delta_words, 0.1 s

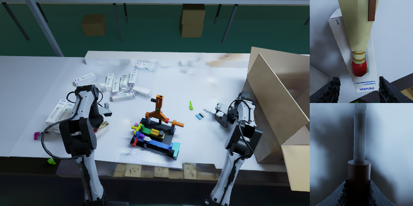R 434 853 548, -10 96 27, 60 -16 79, 20. L -343 774 459, -16 97 -16, 67 -1 -74, 44. Camera 872, -1 78 62, 100 1 0

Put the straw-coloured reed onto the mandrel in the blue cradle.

R left 1 up 1 near 1 tipleft 1 close 20 L right 0 close 1
